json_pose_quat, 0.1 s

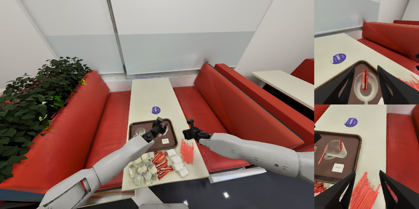R 576 -177 147, 67 19 -71, 27 -96 0, 59. L 645 1 167, 79 -56 -24, -58 -82 0, 57. Base. Camera 159 61 847, 72 -1 -70, -1 -100 0
{"right": {"position": [0.576, -0.177, 0.147], "rotation": [0.052, -0.917, -0.123, -0.375], "gripper": 0.059}, "left": {"position": [0.645, 0.001, 0.167], "rotation": [0.186, 0.752, -0.239, 0.586], "gripper": 0.057}, "base": [0.000, 0.000, 0.000]}

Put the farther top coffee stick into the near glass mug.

{"right": {"position": [0.576, -0.177, 0.148], "gripper": 0.060}, "left": {"position": [0.637, 0.007, 0.166], "rotation": [0.183, 0.754, -0.241, 0.583], "gripper": 0.060}}
